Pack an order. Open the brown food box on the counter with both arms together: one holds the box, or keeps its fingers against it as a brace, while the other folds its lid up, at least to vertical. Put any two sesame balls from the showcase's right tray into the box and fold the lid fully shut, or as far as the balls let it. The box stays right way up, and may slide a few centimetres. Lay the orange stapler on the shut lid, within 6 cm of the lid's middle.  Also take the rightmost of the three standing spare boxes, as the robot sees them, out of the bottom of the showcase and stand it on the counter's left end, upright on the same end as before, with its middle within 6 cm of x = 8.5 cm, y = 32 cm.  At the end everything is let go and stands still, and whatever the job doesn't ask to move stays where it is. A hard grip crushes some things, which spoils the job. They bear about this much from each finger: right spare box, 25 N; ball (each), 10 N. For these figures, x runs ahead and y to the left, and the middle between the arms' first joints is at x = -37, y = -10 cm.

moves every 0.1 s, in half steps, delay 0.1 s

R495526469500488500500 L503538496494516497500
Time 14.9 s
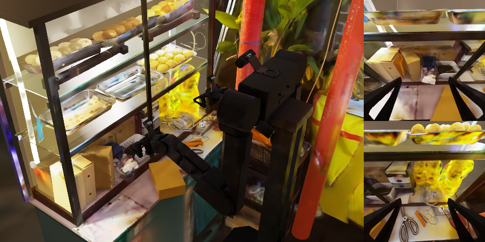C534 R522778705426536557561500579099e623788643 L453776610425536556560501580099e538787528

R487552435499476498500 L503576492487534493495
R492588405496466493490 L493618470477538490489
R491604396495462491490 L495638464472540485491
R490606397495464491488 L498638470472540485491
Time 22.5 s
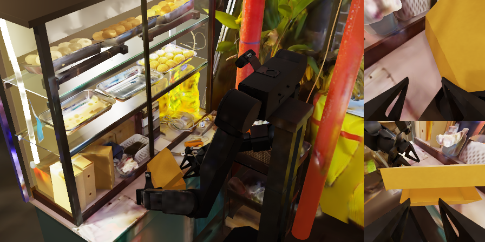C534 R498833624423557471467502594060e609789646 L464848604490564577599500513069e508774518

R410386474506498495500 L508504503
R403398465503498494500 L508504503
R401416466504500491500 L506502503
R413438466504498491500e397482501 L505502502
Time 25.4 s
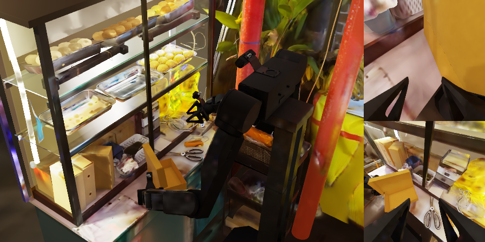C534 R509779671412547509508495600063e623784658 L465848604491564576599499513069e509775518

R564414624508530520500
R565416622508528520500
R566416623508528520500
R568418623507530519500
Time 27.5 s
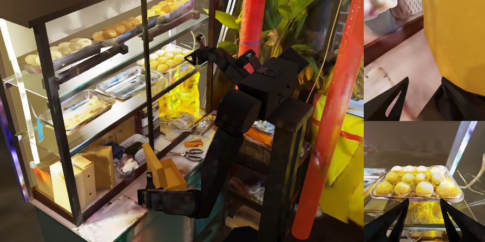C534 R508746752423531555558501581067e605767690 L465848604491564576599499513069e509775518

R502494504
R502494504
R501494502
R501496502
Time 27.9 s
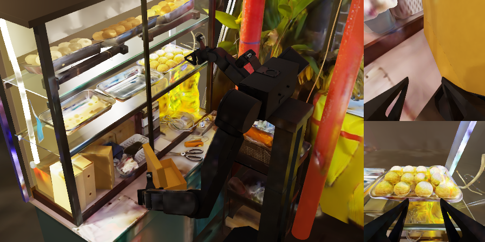C534 R508746752423531555558500581067e604766691 L465848604491564576599499513069e509775518

R501496502
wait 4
R481504512491500487500
R460510523482500473500
R449508528478500471500
R457520527476500467500
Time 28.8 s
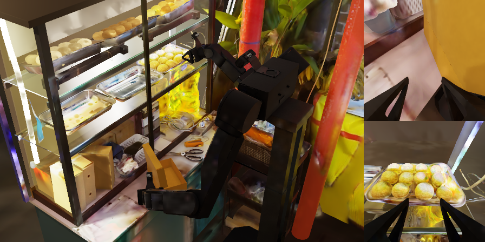C534 R503745755428547552559500581067e598761695 L465848604491564576599499513069e509775518

R467536519474500466500
R471536517474500466500
R477530512480500474500
R480528510485500481500
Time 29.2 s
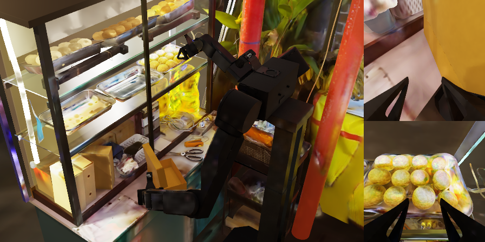C534 R498749760441568543559500581067e588752702 L465848604491564576599499513069e509775518

R485534506487498484500
R486534507488498486500
R489530506489500488500
R490530503489500488500
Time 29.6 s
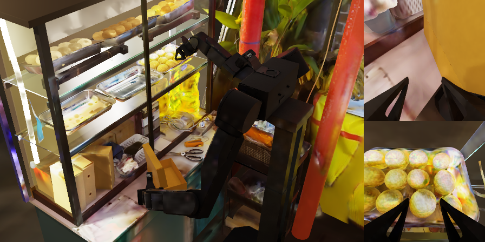C534 R496752762447575539559500581067e584747704 L465848604491564576599499513069e509775518

R493530499493500490500
R497528499495500494500
R501522497495500496495
R501522497495500496495
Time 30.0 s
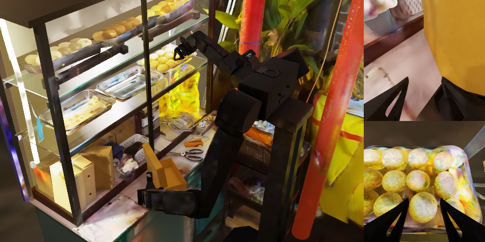C534 R495753762449577537559500581066e582745704 L465848604491564576599499513069e509775518

R500522496496500497495e507496505
R500520496496500497495e507496505
R504512498498498496495
R508500507500502500495
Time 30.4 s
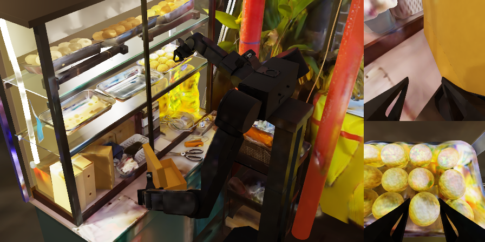C534 R494756760450579536558500582059e582744705 L465848604491564576599499513069e509775518

R505502506500502500495
R504502503500500500495
R504500503500500500508
hold
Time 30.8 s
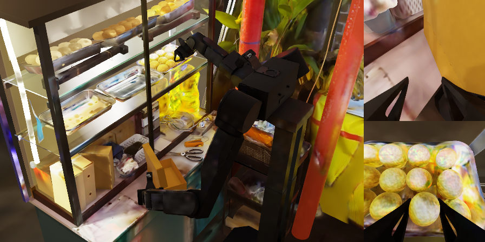C534 R495756762450578536558500581056e582744705 L465848604491564576599499513069e509775518

hold
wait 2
R511480503509500513500
R522458509519500528500
R523458506529500539500
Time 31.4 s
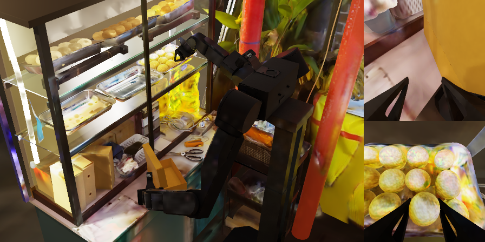C534 R496754763444573540558500581056e586747704 L465848604491564576599499513069e509775518

R514458502534500543500
R504466491532500544500
R503464489532498544500
R504462491532500544500
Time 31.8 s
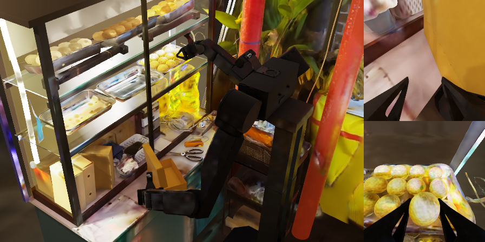C534 R497747764426541553558501581056e595756700 L465848604491564576599499513069e509775518

R504462491533500542500
R504464487531500543500
R502464483531500543500
R523472470525500535500
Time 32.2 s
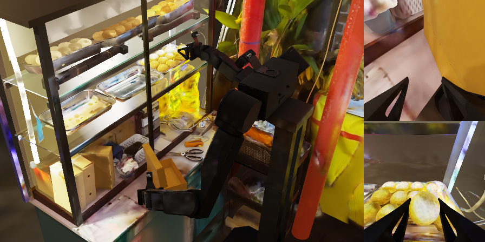C534 R499740764419502559559500581056e601763695 L465848604491564576599499513069e509775518

R544478459517498525500
R579482435510498515500
R600482419505500506500
R614474407505500504500
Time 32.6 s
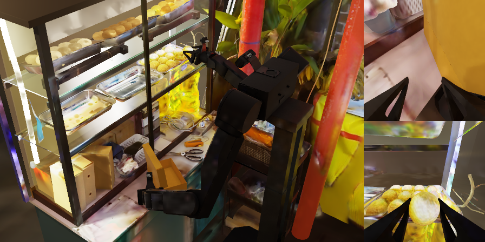C534 R511741753419492558559501581057e611770686 L465848604491564576599499513069e509775518

R614470407505500504500
R582492388504490495500
R551520372502480486500
R505550367500474478500
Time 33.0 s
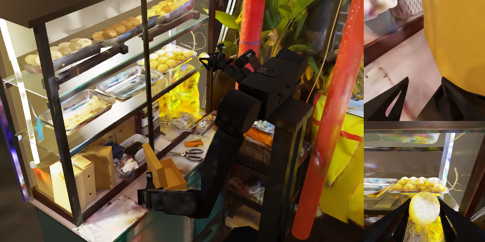C534 R527745734416499554554498584057e629775676 L465848604491564576599499513069e509775518

R475566369497470472500
R455578366496466471500
R455578370496468471500
R458586371495470469500
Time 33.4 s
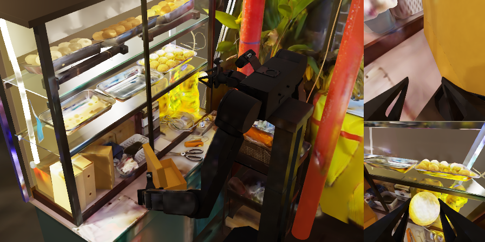C534 R521761711409521535535492593057e635775671 L465848604491564576599499513069e509775518

R454584368494468471500
R454584368494468471500
R454586373493470470500
R453586374492470471500
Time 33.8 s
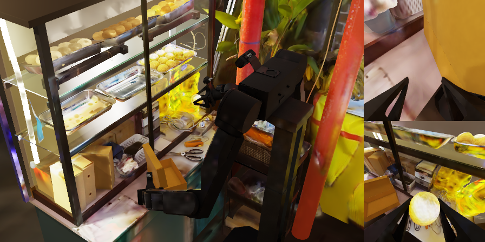C534 R514780685411543514511491599057e631778669 L465848604491564576599499513069e509775518

R449588380492470471500
R447586384493470470500
R447586384493472470500
R445586393495474473500e416522473
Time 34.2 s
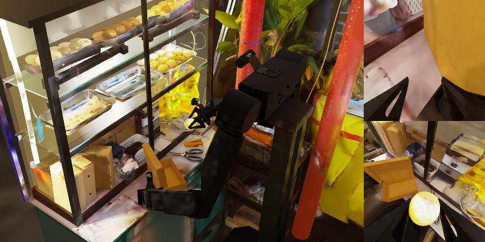C534 R506799661423563493488497599057e620781667 L465848604491564576599499513069e509775518

R443588408496476475500
R442588435501480479500
R439586453505484484500
R453570470504490487500
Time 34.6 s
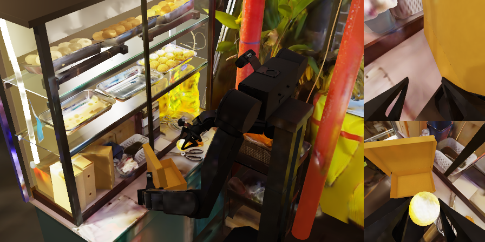C534 R496817647435574482473500596057e606783664 L465848604491564576599499513069e509775518

R463552472502492490500
R477522487501494497500
R486504494
R488490499
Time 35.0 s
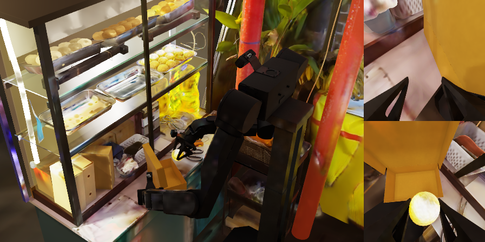C534 R493824644440577480470501595057e599783663 L465848604491564576599499513069e509775518

R490490498
R488490499
R490490498
R490490498
R494494497
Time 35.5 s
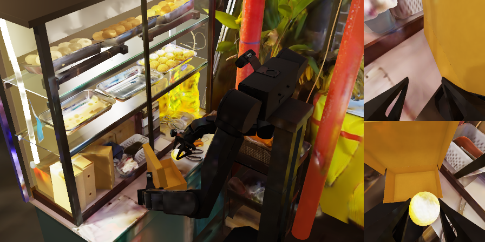C534 R492824644439577480470501595057e599783664 L465848604491564576599499513069e509775518

R495494498
R496496502
hold
hold
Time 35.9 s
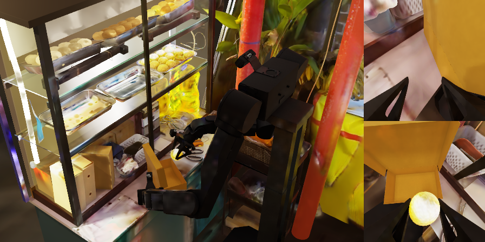C534 R491823644439577480469501595057e597783663 L465848604491564576599499513069e509775518

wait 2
R479522490502498495500
R460544483503494489500
R447560476503492485500
R452568477505494484500
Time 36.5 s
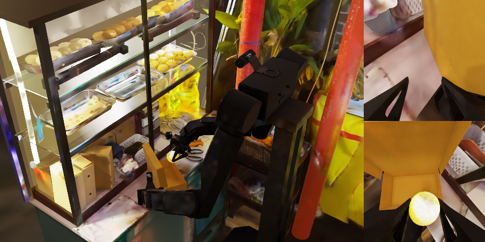C534 R484828641442579480466500594057e589782662 L465848604491564576599499513069e509775518

R470568486503496485500
R483562489502496486500
R491556496503496489500
R491552496503496492500
